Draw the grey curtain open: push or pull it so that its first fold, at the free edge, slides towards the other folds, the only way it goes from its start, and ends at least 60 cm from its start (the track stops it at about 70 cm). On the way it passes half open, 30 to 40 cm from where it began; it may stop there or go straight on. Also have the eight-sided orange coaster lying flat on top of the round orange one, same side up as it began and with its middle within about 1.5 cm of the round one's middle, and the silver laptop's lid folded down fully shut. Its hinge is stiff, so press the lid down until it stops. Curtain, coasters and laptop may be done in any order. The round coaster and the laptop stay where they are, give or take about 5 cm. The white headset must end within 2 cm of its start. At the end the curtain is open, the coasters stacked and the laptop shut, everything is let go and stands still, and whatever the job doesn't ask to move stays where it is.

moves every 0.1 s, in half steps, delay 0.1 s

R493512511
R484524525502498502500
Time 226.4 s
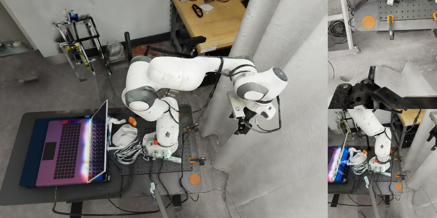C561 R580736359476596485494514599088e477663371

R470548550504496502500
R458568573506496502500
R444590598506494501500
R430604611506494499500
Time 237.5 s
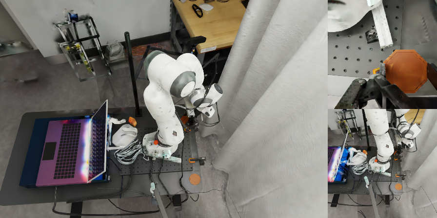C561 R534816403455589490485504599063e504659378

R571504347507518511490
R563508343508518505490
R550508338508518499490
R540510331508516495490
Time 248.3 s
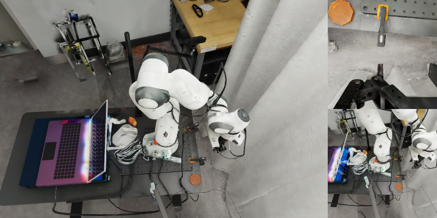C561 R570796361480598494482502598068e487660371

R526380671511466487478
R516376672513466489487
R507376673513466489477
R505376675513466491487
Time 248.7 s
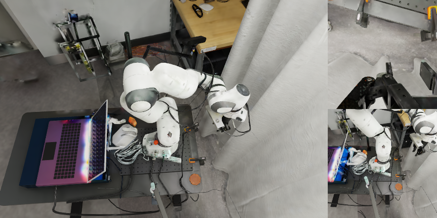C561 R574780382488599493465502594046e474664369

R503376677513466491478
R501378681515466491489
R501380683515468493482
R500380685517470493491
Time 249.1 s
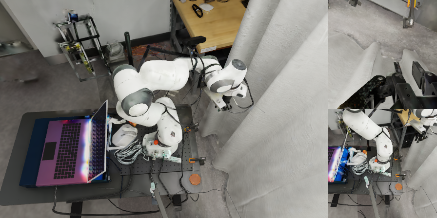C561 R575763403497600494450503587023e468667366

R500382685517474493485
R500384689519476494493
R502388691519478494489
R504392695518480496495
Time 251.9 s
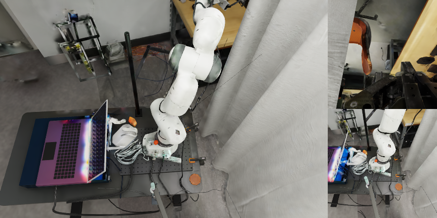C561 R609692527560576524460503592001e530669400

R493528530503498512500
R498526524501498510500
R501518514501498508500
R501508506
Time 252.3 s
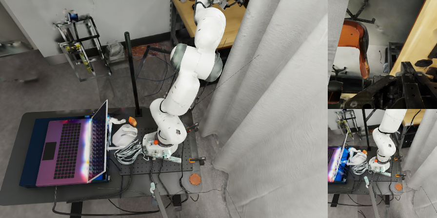C561 R608695530558578524460501592001e532671402

hold
R494494496
R492494495
R495496494
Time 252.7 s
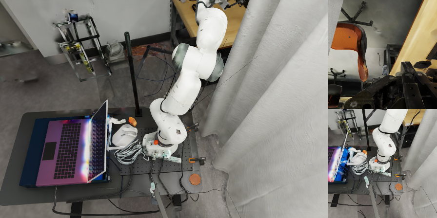C561 R609696531556579525460499592001e533672403

R495498494
R497498492
R497498492
R499498492
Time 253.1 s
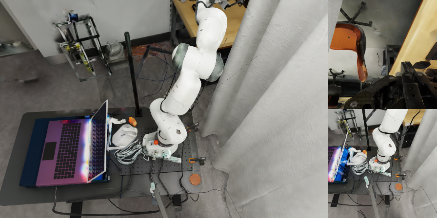C561 R608696531556579526459499591001e533672403

R499500492
R501502494
R501504494
R502504494
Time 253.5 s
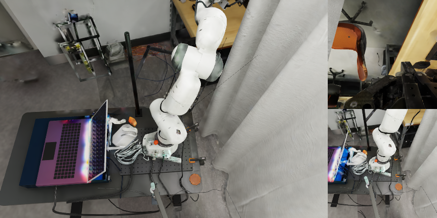C561 R608695531556579525459500591001e533672403

R504502496
R504500496
hold
hold
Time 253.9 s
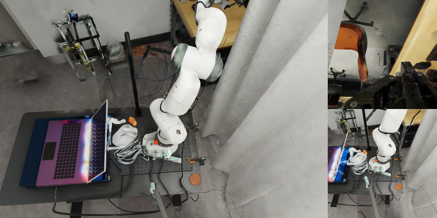C561 R608696530556579525459500591001e532671403

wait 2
R508500495
R517500485
R520500478
R520498474
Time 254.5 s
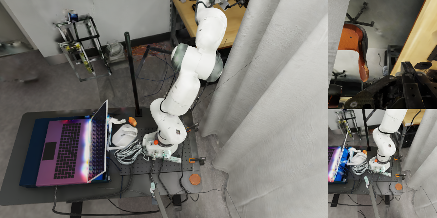C561 R609696529556579525460500592001e532671402

R514498471
R509498471
R507498470
R505498470
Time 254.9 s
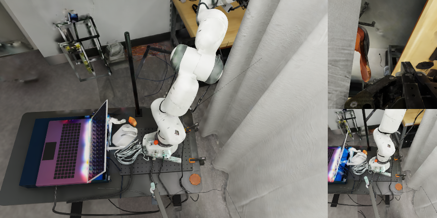C561 R612696524556579525460499592001e531669398

R507498462
R512498455498502498500
R517498439498504496500
R520498425498506496500
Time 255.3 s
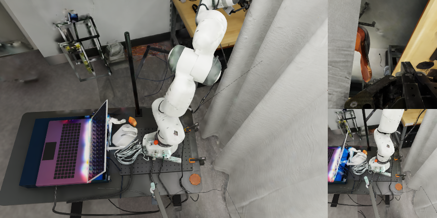C561 R613696520555579525460499592001e528667395

R526498404498506496500
R530498386498508496500
R538496365499510494500
R541494349497512492500
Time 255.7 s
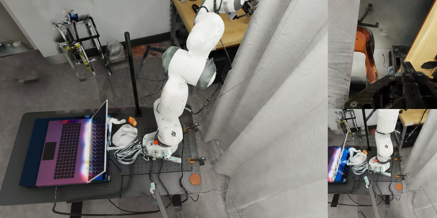C561 R617696508555580524463498593001e521663389

R542494339497514492500
R540494335497514492500
R536494336497512492500
R534494338499510492500
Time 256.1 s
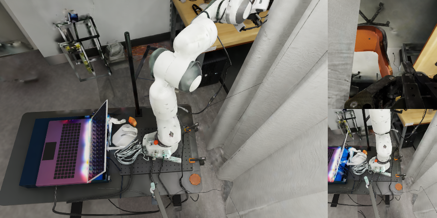C561 R625696485558579520469498595001e507660383

R531496342499508492500
R531496346499506494500
R531496350497504494500
R532496354496502496500
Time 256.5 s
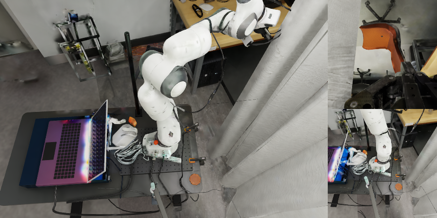C561 R632696460561578517475498597001e496659379

R534496358
R538496361
R540498361
R542498363
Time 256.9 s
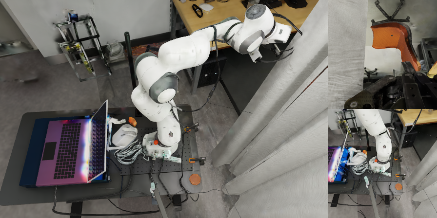C561 R637696436562577515478499598001e490660375

R543498367
R543498369498496498500
R545498373498494498500
R547498373496494498500
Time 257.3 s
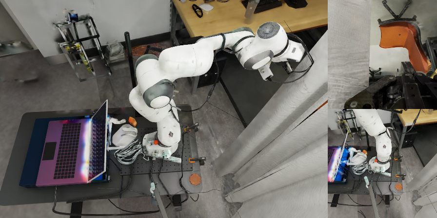C561 R643696412562577515479498598001e489660371

R549498374496494498500
R553498374496494498500
R556498378496494498500
R560500383494492499500
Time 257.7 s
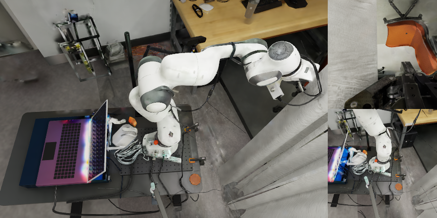C561 R648696388563576515479498598001e489660367

R563500397494492499500
R568498409494494501500
R566498429494494501500
R565498443494494503500
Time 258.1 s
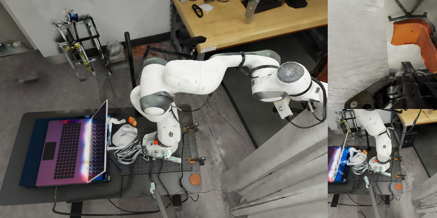C561 R651696369564575516479497598001e491660365

R559498463494492503500
R554498476494492503500
R549498494494492503500
R543498510492492503500
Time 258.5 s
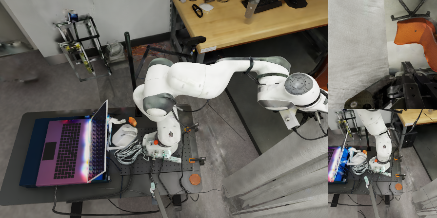C561 R654696359564575516479497598001e495659364

R541498517492492503500
R540498521492492503500
R540498521492492503500
R540498521492492503500
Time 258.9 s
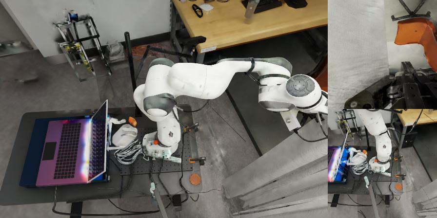C561 R654696358564576516479497598001e495659364

R541498519494494501500
R541498519494494501500
R539498519494494499500
R539498519494496499500
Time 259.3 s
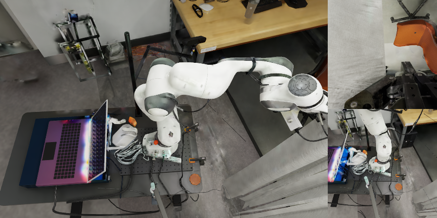C561 R655696359563576516478498598001e496659364

R537496519494496499500
R537496519494496499500
R537496517494496499500
R533496515
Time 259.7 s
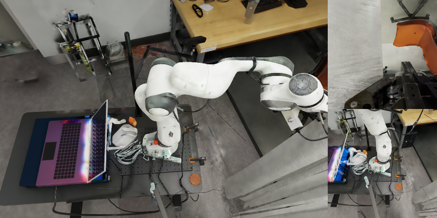C561 R656696359563576516478498597001e497659364

R529496510
R524496506
R516498503
R508498501
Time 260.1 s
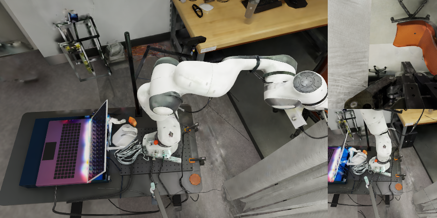C561 R659696361562577515477500597001e500659365

hold
hold
R498498502
R498498502
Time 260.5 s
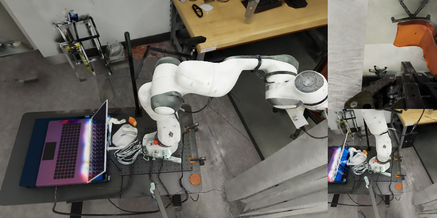C561 R660696361562577515476500597001e501659365

R480498498500500502500
R462498493499500506500
R425498484497502512500
R390500475496504518500
R347498457496512524500
R316500444498520526500
R302504425502532528500
